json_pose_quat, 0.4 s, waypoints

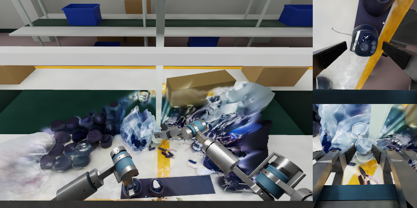R 618 -16 112, 55 33 -77, 52 -85 0, 45. L 313 132 66, 0 -1 -100, -94 -34 1, 92. Base. Camera 52 -1 933, 71 0 -70, 0 -100 0
{"right": {"position": [0.618, -0.016, 0.112], "rotation": [0.092, -0.906, -0.253, -0.327], "gripper": 0.045}, "left": {"position": [0.313, 0.132, 0.066], "rotation": [0.005, 0.819, -0.574, 0.002], "gripper": 0.092}, "base": [0.000, 0.000, 0.000]}

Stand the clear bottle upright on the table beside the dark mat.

{"right": {"position": [0.576, -0.056, 0.166], "gripper": 0.035}, "left": {"position": [0.329, 0.220, 0.120], "rotation": [0.003, 0.909, -0.417, 0.003], "gripper": 0.093}}
